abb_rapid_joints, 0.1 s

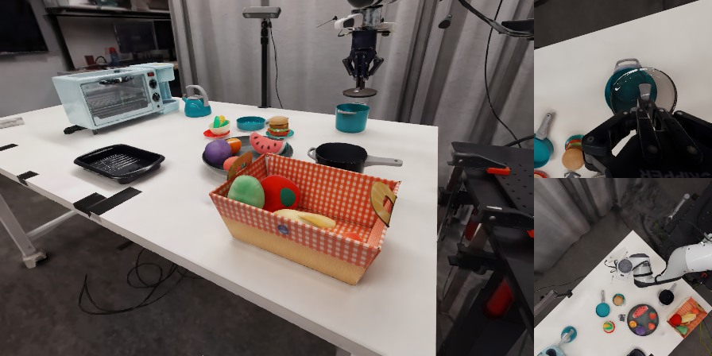R joints -29 30 -14 -107 5 136 -113, 459 -441 156, -5 -4 -100, -92 38 3, 11. Camera 397 520 322, 35 -80 -49, -92 -38 -3
MoveAbsJ [-29.5,30.3,-14.3,-107.3,5.3,136.2,-113.2], vmax, fine, tool0;
g_MoveTo 11.2;

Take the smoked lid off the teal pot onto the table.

MoveAbsJ [-29.5,28.9,-14.2,-108.7,5.3,135.9,-113.3], vmax, fine, tool0;
g_MoveTo 0.0;
